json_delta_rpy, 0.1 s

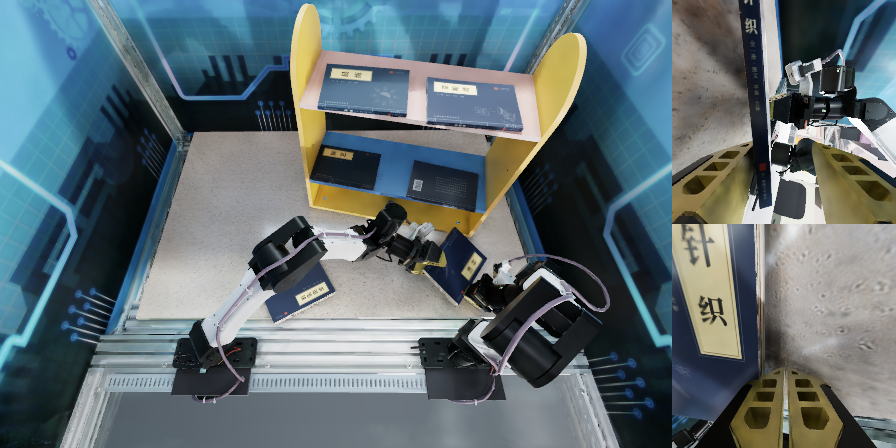R 142 -356 12, 27 35 -90, -55 -71 -44, 0. L 200 -258 84, -44 -87 -21, -7 -20 98, 53. Camera -113 1 849, 50 0 -86, 0 -100 -1

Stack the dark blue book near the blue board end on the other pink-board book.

{"right": {"position": {"x": 0.8, "y": 1.1, "z": 0.0}}, "left": {"position": {"x": -0.8, "y": -3.5, "z": -4.8}, "rotation": {"roll": 1.5, "pitch": -0.9, "yaw": 0.1}, "grip": 0.46}}
